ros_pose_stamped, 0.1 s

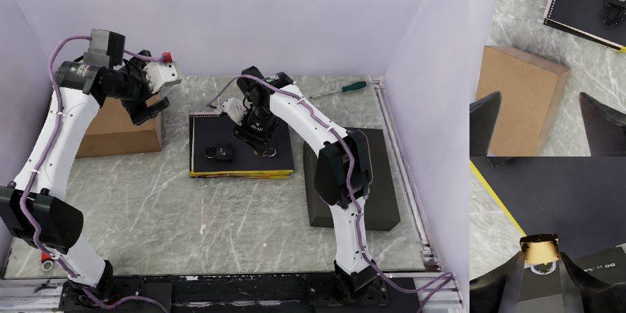R 371 -103 122, 9 16 -98, 91 -41 2, 38. L 399 183 295, 52 -47 -71, -85 -36 -38, 83. Camera -186 5 971, 52 -3 -85, -2 -100 2
right_pose: {position: {x: 0.3705, y: -0.1027, z: 0.1216}, orientation: {x: -0.837, y: -0.539, z: -0.081, w: 0.041}}
right_gripper: {position: 0.0377}
left_pose: {position: {x: 0.3993, y: 0.1834, z: 0.2951}, orientation: {x: 0.735, y: -0.564, z: 0.377, w: 0.031}}
left_gripper: {position: 0.0834}

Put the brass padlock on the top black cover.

right_pose: {position: {x: 0.4031, y: -0.1192, z: 0.1043}, orientation: {x: -0.863, y: -0.498, z: -0.070, w: 0.041}}
right_gripper: {position: 0.0000}
left_pose: {position: {x: 0.3993, y: 0.1834, z: 0.2951}, orientation: {x: 0.735, y: -0.564, z: 0.376, w: 0.030}}
left_gripper: {position: 0.0843}
